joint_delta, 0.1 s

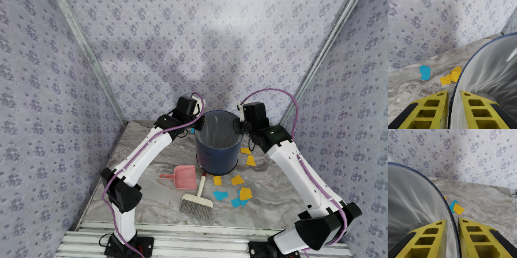R joints 23 91 100 -43 15 4, 435 -171 338, 83 6 -55, 13 -99 9, 10. L joints -35 112 122 -43 -3 -5, 467 9 328, 73 -41 -55, -46 -89 4, 10. Camera -65 9 831, 68 4 -73, 4 -100 -2

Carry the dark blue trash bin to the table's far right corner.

R479474480511488506490 L483529541491481521490
